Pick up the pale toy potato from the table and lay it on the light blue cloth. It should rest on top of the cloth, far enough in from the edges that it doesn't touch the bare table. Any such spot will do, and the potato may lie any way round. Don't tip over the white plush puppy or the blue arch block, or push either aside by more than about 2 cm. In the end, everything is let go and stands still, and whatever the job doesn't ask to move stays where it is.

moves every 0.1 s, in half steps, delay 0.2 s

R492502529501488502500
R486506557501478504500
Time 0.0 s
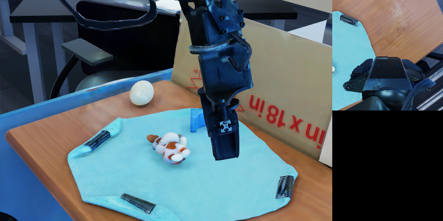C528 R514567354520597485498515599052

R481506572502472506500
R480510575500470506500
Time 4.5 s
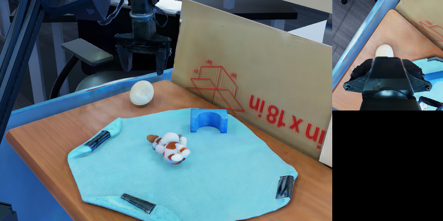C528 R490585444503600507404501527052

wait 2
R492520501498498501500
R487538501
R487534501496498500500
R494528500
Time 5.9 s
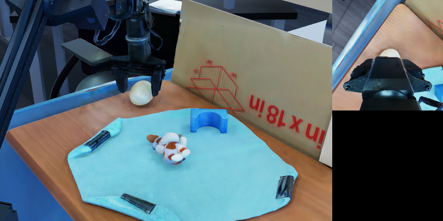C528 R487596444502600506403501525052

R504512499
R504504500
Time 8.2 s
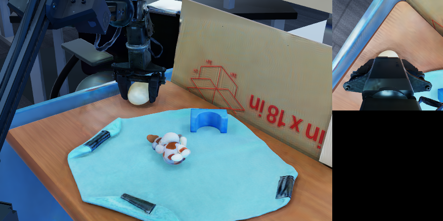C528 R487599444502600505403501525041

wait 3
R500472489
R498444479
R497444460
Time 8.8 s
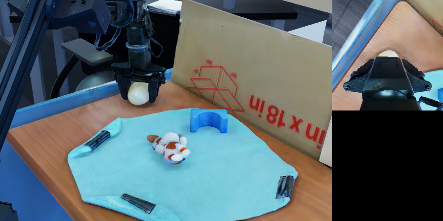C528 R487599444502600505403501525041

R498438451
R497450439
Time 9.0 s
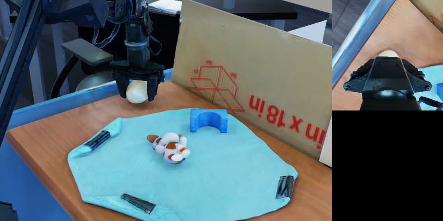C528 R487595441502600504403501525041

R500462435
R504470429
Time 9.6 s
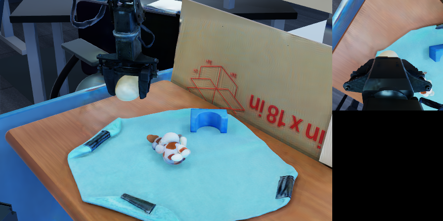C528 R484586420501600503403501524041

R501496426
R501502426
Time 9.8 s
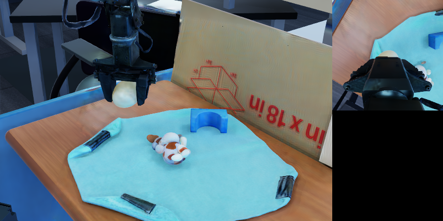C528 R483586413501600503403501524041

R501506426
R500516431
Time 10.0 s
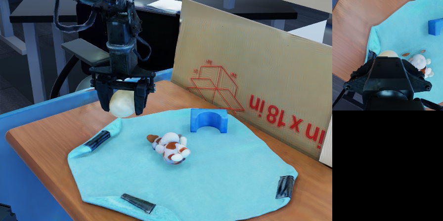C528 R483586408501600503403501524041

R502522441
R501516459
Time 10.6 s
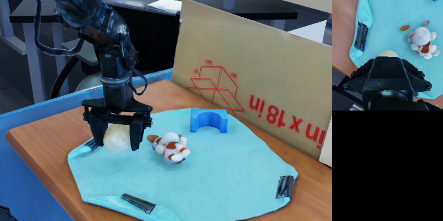C528 R482592393502600504403501524041

R504518488
R503512490
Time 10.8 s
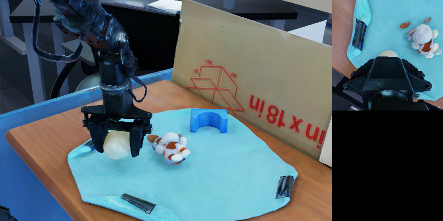C528 R483594392503600505403501524041

R501512493
R502516495
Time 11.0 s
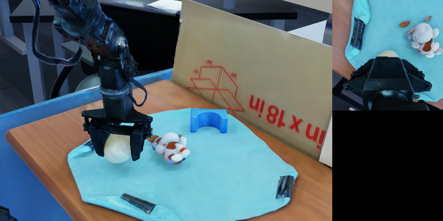C528 R483595392503600506403502523041

R503518497
R503518497
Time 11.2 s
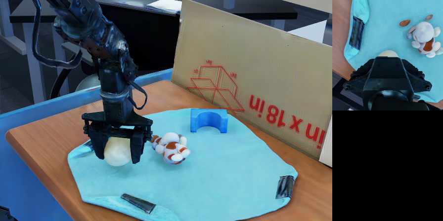C528 R483596392503600506403502524041

R502510495
R502504495
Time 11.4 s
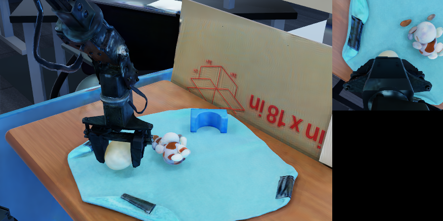C528 R483598392503600506403502523041

R503502497
R503502497
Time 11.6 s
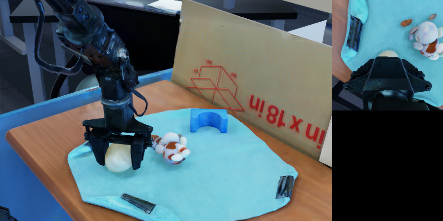C528 R483598392503600505403502523041

R503502497
R502502495
R501502497
hold
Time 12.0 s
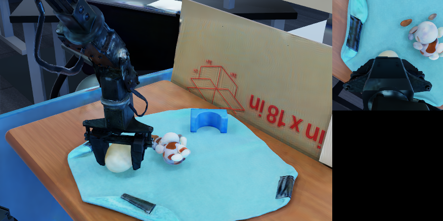C528 R483598392503600505403501524041

hold
hold
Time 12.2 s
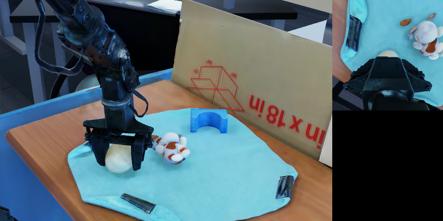C528 R483598392503600506403501524041

R499502498500500500514
R499500498500500500511
R499500498500500500509
hold
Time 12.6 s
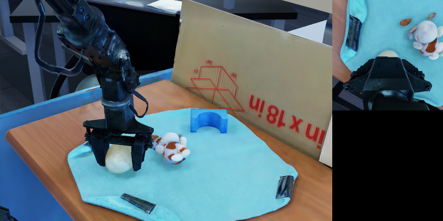C528 R483599391503600506403501524046

hold
hold
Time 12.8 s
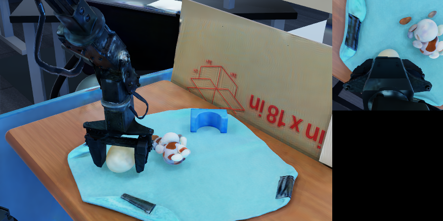C528 R483599391503600505403501524051

hold
R500476500
R499452498
R499422498
R500398500
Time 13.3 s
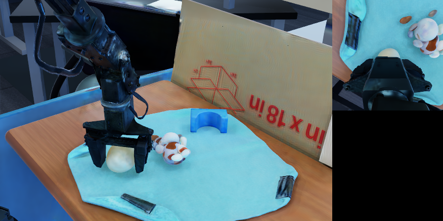C528 R483598390502600504403501524051

R505430507506500498500
R505472507
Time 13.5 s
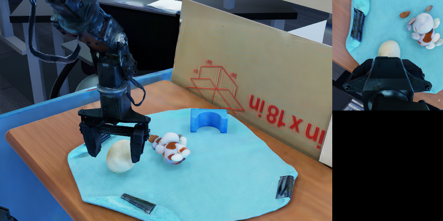C528 R482590389501600502403500524051

R503492503
R501494502
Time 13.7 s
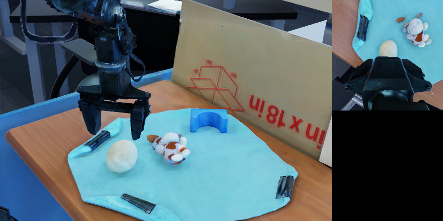C528 R482584389502600505403501524051

R501494502
R503494501
R503494501
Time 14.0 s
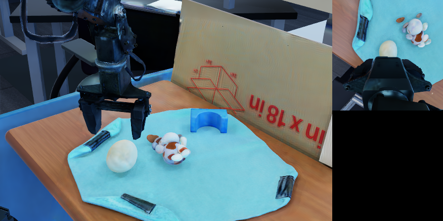C528 R482584389502600505403501524051

R501496504
hold
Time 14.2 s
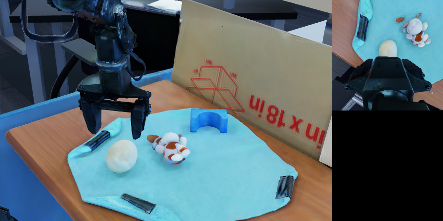C528 R482584389502600504403501524051

hold
hold
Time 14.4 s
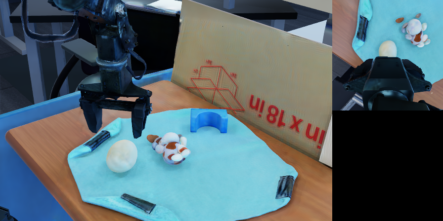C528 R483584390502600505403501524051

hold
hold
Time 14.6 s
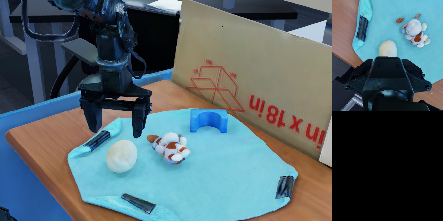C528 R483583390502600505403501524051

hold
hold
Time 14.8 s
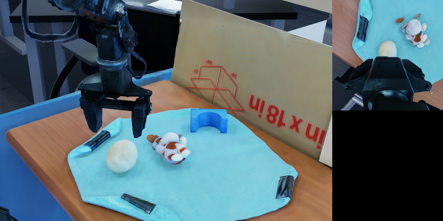C528 R483583390502600505403501524051

hold
hold
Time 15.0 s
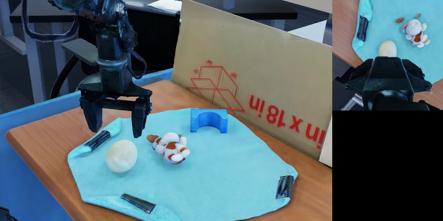C528 R483583390502600505403501524051

hold
hold
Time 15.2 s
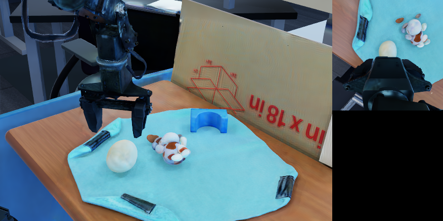C528 R483583390502600505403501524051

hold
hold
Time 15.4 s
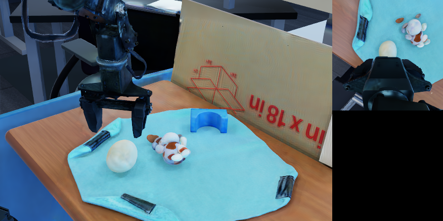C528 R483583390502600505403501524051

hold
hold
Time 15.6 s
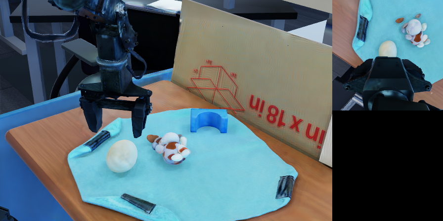C528 R483583390502600505403501524051

done
